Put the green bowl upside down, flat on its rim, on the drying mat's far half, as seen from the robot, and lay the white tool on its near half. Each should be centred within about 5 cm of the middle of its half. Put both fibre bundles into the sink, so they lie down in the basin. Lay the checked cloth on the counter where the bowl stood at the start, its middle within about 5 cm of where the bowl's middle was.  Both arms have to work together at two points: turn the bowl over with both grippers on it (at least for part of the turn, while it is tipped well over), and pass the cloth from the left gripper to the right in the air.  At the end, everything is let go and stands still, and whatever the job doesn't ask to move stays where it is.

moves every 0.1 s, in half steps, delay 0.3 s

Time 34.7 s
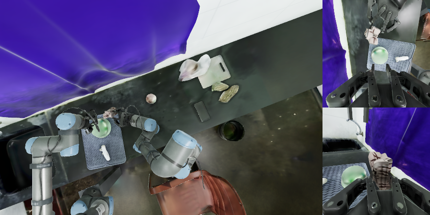C584 R420810275413541527522482596040 L393782257500600500536500407034

R644500573484536459490
R646506567484534459490
R647508563484532459490
R647512557484532459490
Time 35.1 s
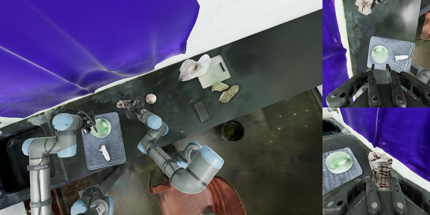C584 R445810289436565541541483590040 L391780256500600500536500407034

R649514553482530459490
R651518548481530460490
R652522544481528460490
R653528537479526460490
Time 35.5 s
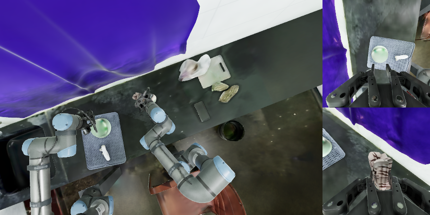C584 R472812301466584543554480582040 L391780256500600500536500407034

R653528536476524461490
R653530531476522461490
R653532527476522461490
R653536527476520463490
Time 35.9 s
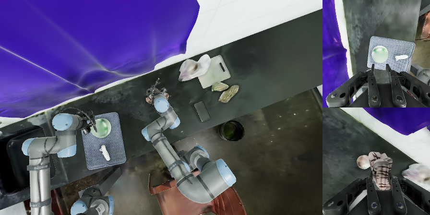C584 R500817308496594535562475574040 L391780256500600500536500407034

R652536529475520465490
R651536537480520469490
R649534541484520470490
R635536544492518471490
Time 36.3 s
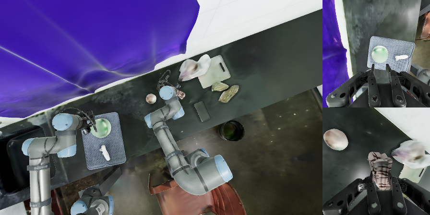C584 R529823313523596518565471570040 L391780256500600500536500407034

R623540541496514471490
R578558526513510466490
R544570513528506461490
R501580492538502457490
